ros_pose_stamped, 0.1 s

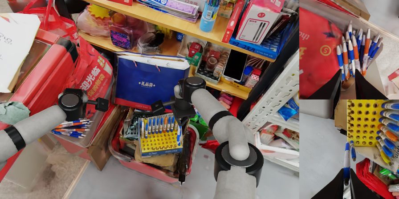R 482 -210 112, -34 -3 -94, 93 18 -33, 8. L 514 174 110, 4 18 -98, -100 -3 -5, 19. Camera 101 -82 970, 49 -1 -87, 1 -100 2
right_pose: {position: {x: 0.4821, y: -0.2097, z: 0.1125}, orientation: {x: -0.630, y: -0.757, z: 0.119, w: 0.122}}
right_gripper: {position: 0.0081}
left_pose: {position: {x: 0.5138, y: 0.1740, z: 0.1103}, orientation: {x: -0.716, y: 0.692, z: 0.050, w: 0.080}}
left_gripper: {position: 0.0186}

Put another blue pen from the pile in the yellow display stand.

right_pose: {position: {x: 0.4851, y: -0.2057, z: 0.1097}, orientation: {x: -0.630, y: -0.759, z: 0.113, w: 0.123}}
right_gripper: {position: 0.0022}
left_pose: {position: {x: 0.5118, y: 0.1735, z: 0.1028}, orientation: {x: -0.734, y: 0.674, z: 0.061, w: 0.056}}
left_gripper: {position: 0.0202}
